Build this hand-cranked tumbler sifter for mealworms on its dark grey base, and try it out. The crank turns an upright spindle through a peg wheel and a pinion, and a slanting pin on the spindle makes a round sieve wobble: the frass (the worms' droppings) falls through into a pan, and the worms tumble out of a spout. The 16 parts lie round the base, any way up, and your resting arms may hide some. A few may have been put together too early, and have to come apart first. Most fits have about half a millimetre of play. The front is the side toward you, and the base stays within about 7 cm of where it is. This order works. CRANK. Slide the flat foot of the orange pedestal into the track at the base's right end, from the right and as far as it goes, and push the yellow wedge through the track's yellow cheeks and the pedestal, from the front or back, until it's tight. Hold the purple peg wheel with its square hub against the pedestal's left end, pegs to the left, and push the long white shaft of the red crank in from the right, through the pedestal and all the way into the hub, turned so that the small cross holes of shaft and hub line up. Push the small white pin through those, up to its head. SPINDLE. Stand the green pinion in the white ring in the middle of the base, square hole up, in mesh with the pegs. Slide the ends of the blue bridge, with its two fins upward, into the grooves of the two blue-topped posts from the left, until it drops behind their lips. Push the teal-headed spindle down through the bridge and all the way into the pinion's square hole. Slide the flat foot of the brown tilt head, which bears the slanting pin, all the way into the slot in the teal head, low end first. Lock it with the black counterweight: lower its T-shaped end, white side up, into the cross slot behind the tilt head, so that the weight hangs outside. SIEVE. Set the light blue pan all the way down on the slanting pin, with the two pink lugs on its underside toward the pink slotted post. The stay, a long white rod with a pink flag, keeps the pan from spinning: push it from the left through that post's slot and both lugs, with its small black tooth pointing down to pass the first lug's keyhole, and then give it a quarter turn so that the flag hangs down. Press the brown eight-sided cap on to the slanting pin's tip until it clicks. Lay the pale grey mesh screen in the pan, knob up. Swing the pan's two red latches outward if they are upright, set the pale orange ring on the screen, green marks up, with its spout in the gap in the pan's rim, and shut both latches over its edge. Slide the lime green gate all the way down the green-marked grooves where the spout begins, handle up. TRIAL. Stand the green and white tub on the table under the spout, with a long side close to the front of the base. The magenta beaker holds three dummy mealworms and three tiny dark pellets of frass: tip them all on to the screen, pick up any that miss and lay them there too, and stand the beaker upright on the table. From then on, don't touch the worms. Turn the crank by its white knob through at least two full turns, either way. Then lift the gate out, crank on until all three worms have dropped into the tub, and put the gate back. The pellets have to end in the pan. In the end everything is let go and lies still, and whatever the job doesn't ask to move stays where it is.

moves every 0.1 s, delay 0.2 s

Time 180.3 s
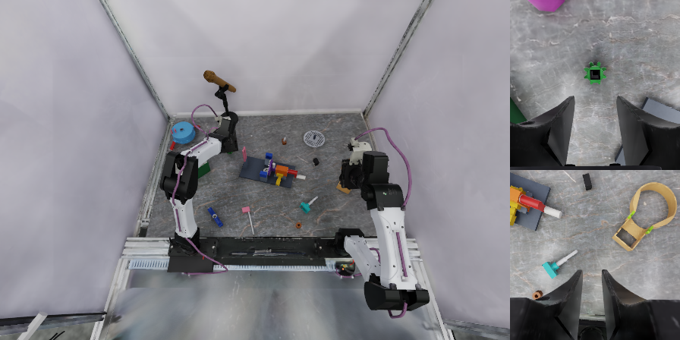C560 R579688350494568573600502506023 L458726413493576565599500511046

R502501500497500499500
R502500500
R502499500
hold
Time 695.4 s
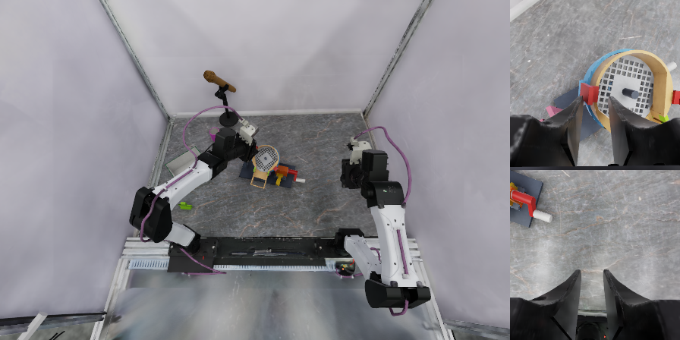C560 R580688350497570571600499504027 L493690385567541562568501426027

L505503495498503499500
L504504495498503499500
L504504495498503499500
L504504495498503500500
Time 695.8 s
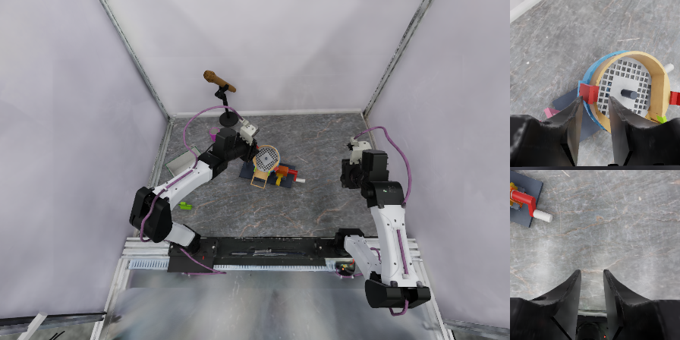C560 R580688350497570571600499504027 L493690385567540562568500426027

L504504495498503500500
L503504495498503500500
L503504495498503500500
L498501498499502500500
L492497500501502501500
L488496497
L484494494500502502500
L484486491499500502500
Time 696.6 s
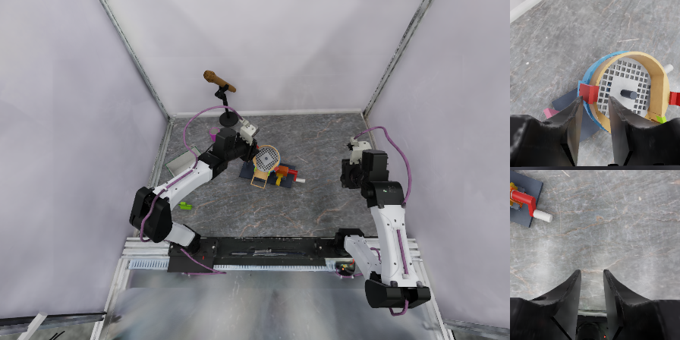C560 R580688350497570571600499504027 L494690384568540562567500426027

L485479491500498503500
L489484496498492507500
L494487501496489511500
L503489504495487516500
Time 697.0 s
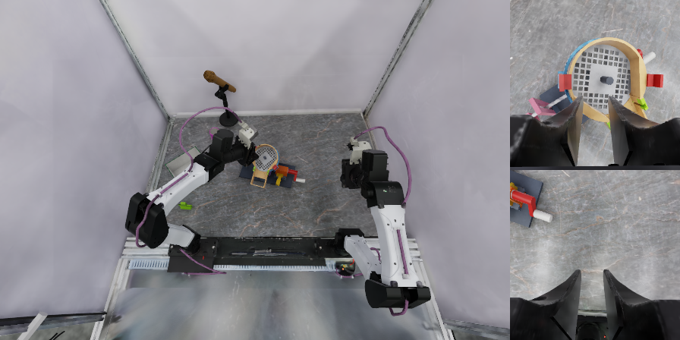C560 R580688350497570571600499504027 L493689376573544553561494421027

L506494507494484520500
L507505507494482526500
L505512505494481531500
L502512504498480534500
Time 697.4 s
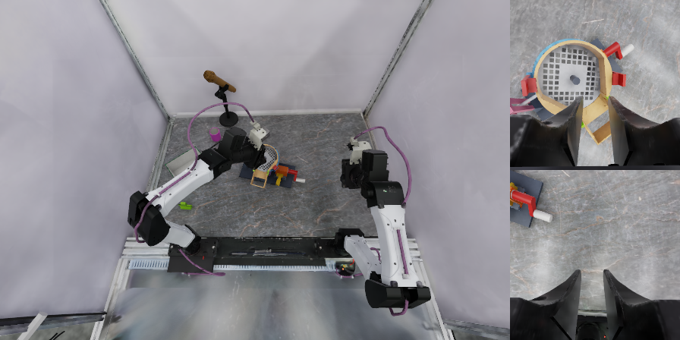C560 R580688350497570571600499504027 L502685368570555546559492420027

L499509504502481535500
L488505513506482528500
L484504515509483526500
L482501518511484525500
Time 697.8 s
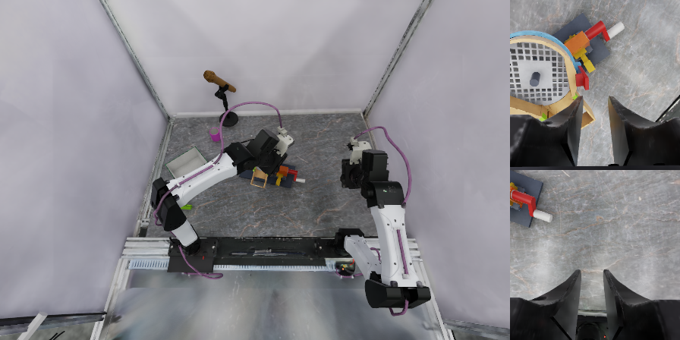C560 R580688350497570571600499504027 L514689359553575541562499422027

L488496520513486523500
L493495518514489521500
L489496519514490519500
L485495523515489517500
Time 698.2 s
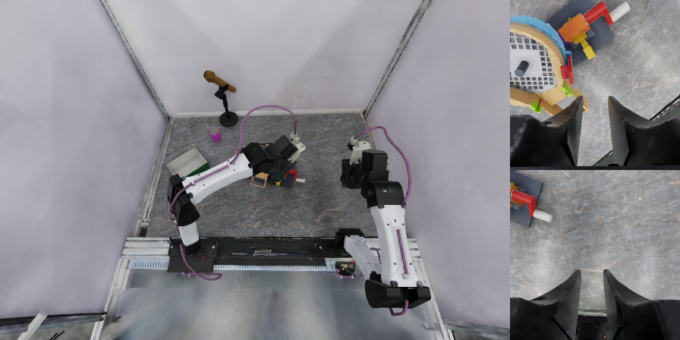C560 R580688350497570571600499504027 L517691354537583542564510424027

L486493526515490515500
L486491528515490513500
L488491528515491512500
L488491527515492512500
